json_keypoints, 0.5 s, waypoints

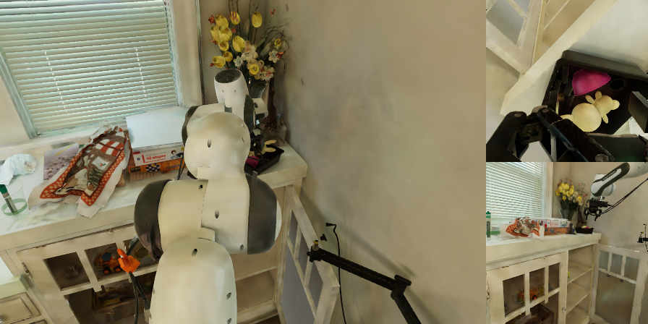R 620 -529 125, 23 -34 -91, 89 46 5, 75. Camera -123 -2 718, 67 -46 -58, -57 -82 0
{"arm": {"points": [593.2, -488.3, 235.0, 578.2, -551.1, 123.3, 662.2, -507.3, 127.6]}}

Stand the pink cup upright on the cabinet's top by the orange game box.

{"arm": {"points": [622.9, -504.2, 236.0, 604.7, -565.5, 123.9, 690.8, -525.8, 128.4]}}
